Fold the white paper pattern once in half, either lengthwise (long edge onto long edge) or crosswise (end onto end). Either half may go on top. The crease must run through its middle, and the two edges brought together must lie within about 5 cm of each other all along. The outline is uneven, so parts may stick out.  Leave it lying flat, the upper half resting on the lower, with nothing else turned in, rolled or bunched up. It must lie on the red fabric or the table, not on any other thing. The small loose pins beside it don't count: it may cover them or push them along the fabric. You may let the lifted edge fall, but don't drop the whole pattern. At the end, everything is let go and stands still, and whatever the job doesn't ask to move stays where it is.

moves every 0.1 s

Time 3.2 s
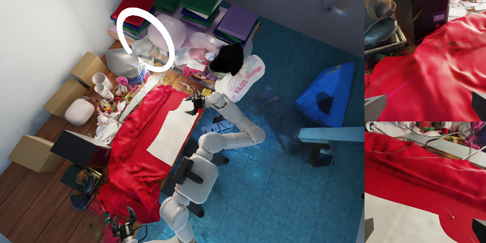C575 R507762351419559507509500600089e612728289 L408761177450559563578500562090e508763136

R498505499501498499500e500499503
R493518494502494497500e498498510
R488537485503487494500e496496520
R485554475504480491500e494494529
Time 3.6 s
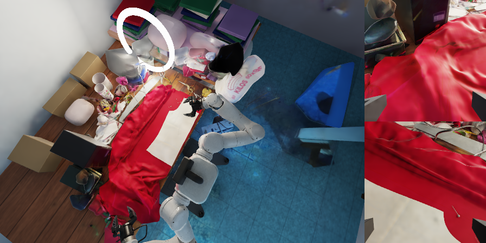C575 R504772347422563500496495600089e611727294 L408761177450559563578500562090e508763136

R486566462504474489500e491493535
R491573450504469489500e488493538
R502574440503465489500e485493538
R514571434501464488500e483494537
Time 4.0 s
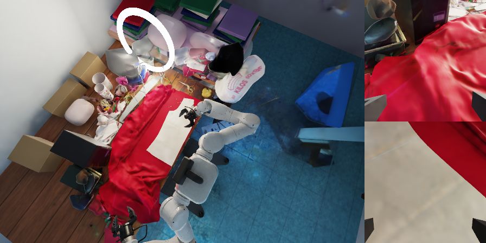C575 R502797331436573477457491590089e607725307 L408761177450559563578500562090e508763136

R523563435500465489500e482495533
R529551441499469492500e483496528
R529537453497476494500e487496521
R521522471498485496500e491498513
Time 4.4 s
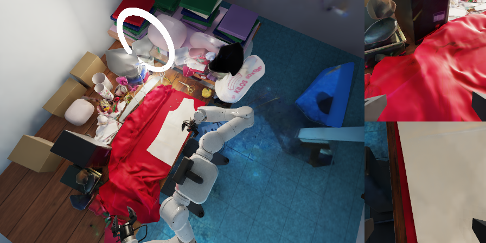C575 R512819307462580453421499562089e600723318 L408761177450559563578500562090e508763136

R509509489499494498500e496499506
R502502497
hold
hold
hold
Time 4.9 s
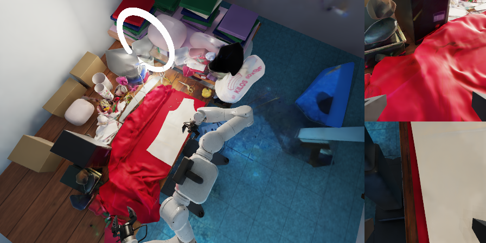C575 R514820305464580452420500559089e600723319 L408761177450559563578500562090e508763136

R500501500500499500460
R499502500500499500460
R499503501500500500470
R498502501500500500490
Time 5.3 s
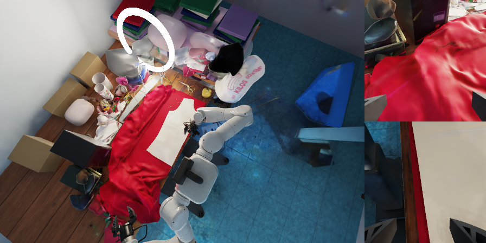C575 R514821305465580451419500559049e599723320 L408761177450559563578500562090e508763136

R498502501
R497503501
R498503502
R498502502
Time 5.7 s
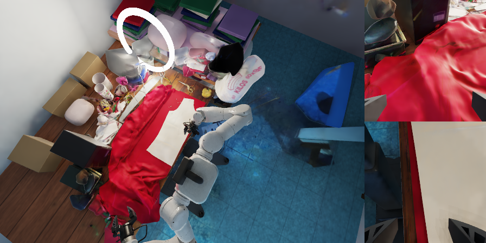C575 R513822305465580451419500559047e598723321 L408761177450559563578500562090e508763136

R498502501
R499503500
R499503501
R499503501
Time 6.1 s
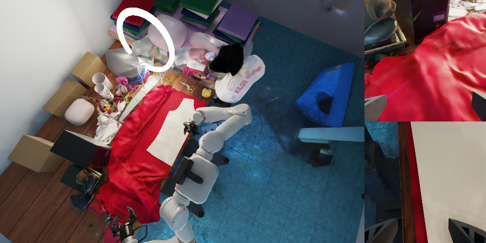C575 R513823305465580451419501559047e597724322 L408761177450559563578500562090e508763136

R499503501
R499504501
R499502501
R499502501
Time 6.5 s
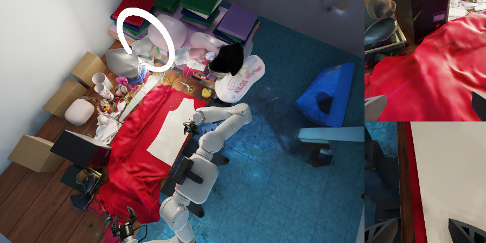C575 R513824305465580451419501559047e596724323 L408761177450559563578500562090e508763136

R499503500
R499503501
R499502501
R499502501
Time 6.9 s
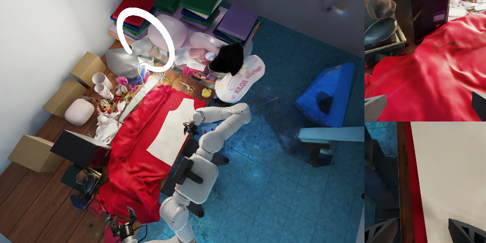C575 R513825305465580451419501559047e596724324 L408761177450559563578500562090e508763136

R499503500
R499503501
R499503501
R499503501
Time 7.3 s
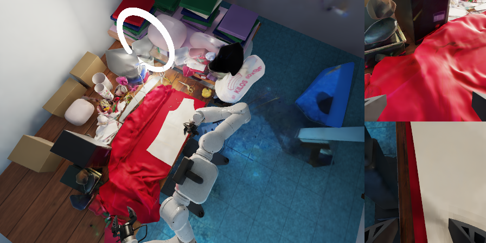C575 R513826305465580451419500559047e595724324 L408761177450559563578500562090e508763136

R499503501
R499504501
R500500500
R500500500
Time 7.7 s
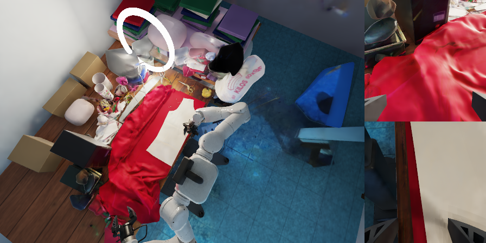C575 R513827305464579451419500559046e595724325 L408761177450559563578500562090e508763136

hold
hold
R500501500500500500460
R500501500500500500460
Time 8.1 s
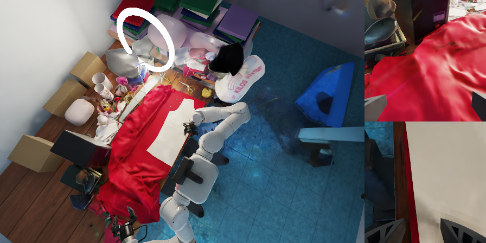C575 R512827306464579451419499559032e595724325 L408761177450559563578500562090e508763136

R502501500500500499468
R501501501500500500487
R501501502500500500491
R501501502500500500491
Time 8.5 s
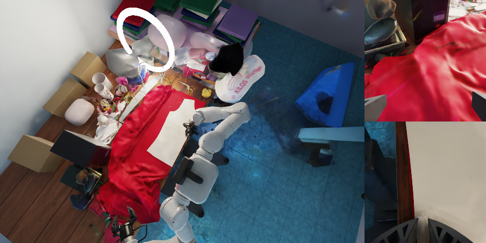C575 R513827305464579450419500558010e595724325 L408761177450559563578500562090e508763136

R500501501500500500491
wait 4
R500494501
R500487501
R496475501
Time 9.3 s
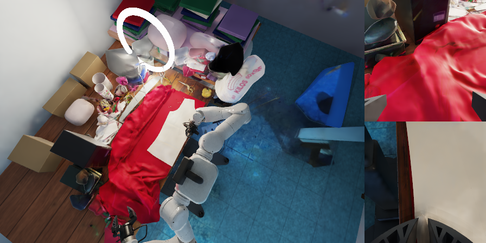C575 R513824306465580451419501558010e596724323 L408761177450559563578500562090e508763136

R493467502
R486461506
R481459509
R469463515
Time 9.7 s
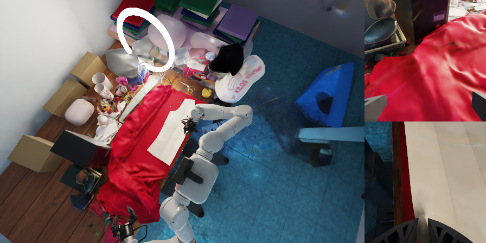C575 R507809309465579450419502559010e598724321 L408761177450559563578500562090e508763136

R461467520
R464473519
R470478516
R479485510
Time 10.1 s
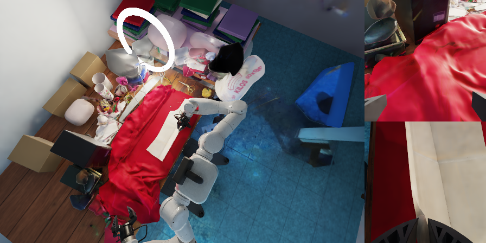C575 R496800315465579450419501559009e591724329 L408761177450559563578500562090e508763136

R485489507
R493494503
R497497501
R499498499
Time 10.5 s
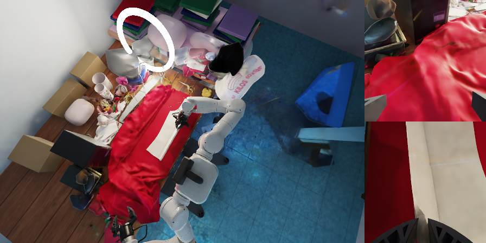C575 R492798317464579451419500559009e588723331 L408761177450559563578500562090e508763136

R499498499
hold
hold
hold
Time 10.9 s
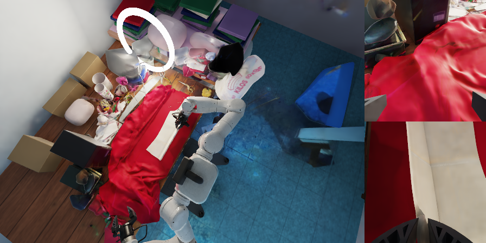C575 R492798317464579451419500559009e588723331 L408761177450559563578500562090e508763136

hold
R494498502
R489497505
R487497508
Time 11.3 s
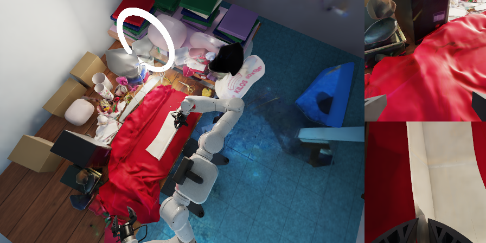C575 R489796318464579450419500558009e586723333 L408761177450559563578500562090e508763136

R488498507
R488500507
R487502508
R487502509
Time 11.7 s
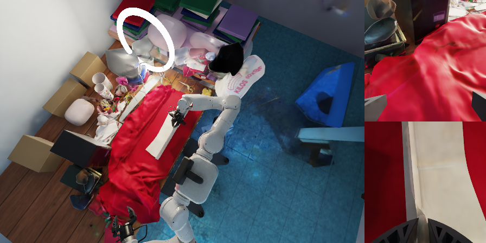C575 R485796320464579450419500558009e581721337 L408761177450559563578500562090e508763136

R488502508
R488503507
R488504507
R488505508
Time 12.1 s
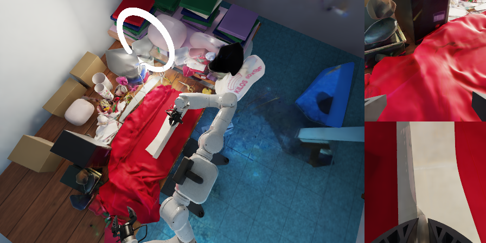C575 R479797323464579450419500558009e575719340 L408761177450559563578500562090e508763136

R489505507
R490507507
R490508507
R490508507
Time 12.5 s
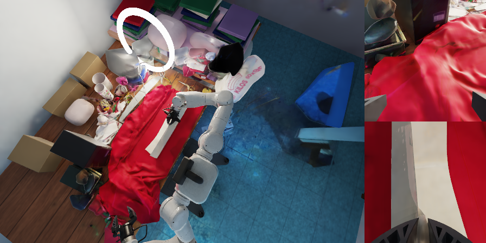C575 R474798326464579450419500558009e569718343 L408761177450559563578500562090e508763136

R490508506
R490509507
R490510507
R490510507
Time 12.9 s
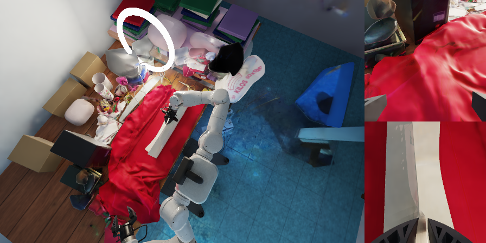C575 R469801328464579450419500558009e562716345 L408761177450559563578500562090e508763136

R491509506
R492510506
R492512506
R492513506
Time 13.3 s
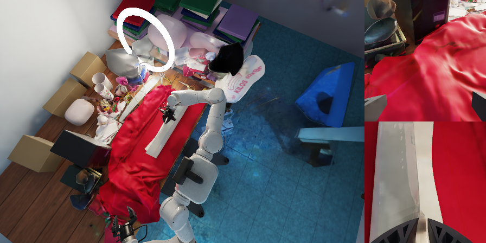C575 R465804330464579450419500558009e556716347 L408761177450559563578500562090e508763136

R492512506
R493512505
R493514505
R494514505
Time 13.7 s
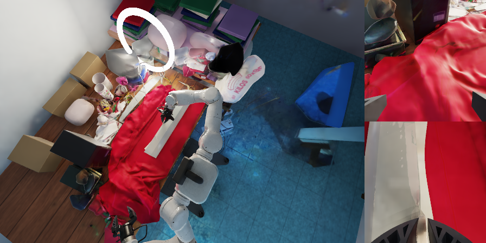C575 R461808332464579450419500558009e551716348 L408761177450559563578500562090e508763136

R494514505
R497509503
R499509503
R498510503
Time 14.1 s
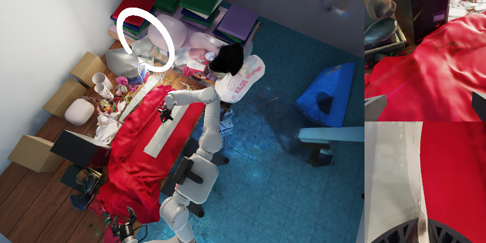C575 R459811333464579450419500558009e547717348 L408761177450559563578500562090e508763136

R498512503
R498511502
R498510503
R498509503
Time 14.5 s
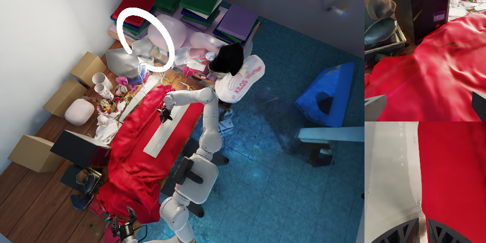C575 R458814334464579450419500558009e544718348 L408761177450559563578500562090e508763136

R499508502
R500507501
R500507501
R500507502
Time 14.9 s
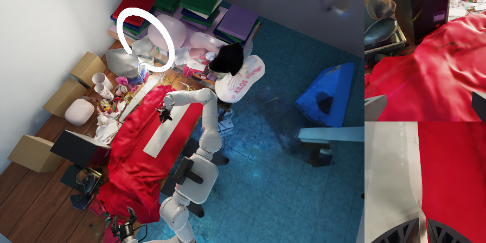C575 R457816335464579450419500558009e542719348 L408761177450559563578500562090e508763136

R500507502
R500506501
R500506501
R500505501
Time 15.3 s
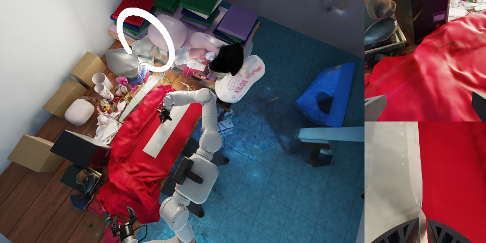C575 R457818335464579450419500558009e540719348 L408761177450559563578500562090e508763136

R501505501
R500505501
R500506501
R500506501
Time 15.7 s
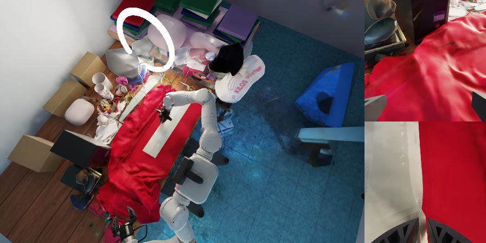C575 R456819335464579450419500558009e539720348 L408761177450559563578500562090e508763136

R501506501
R500505502
R500505502
R500505501
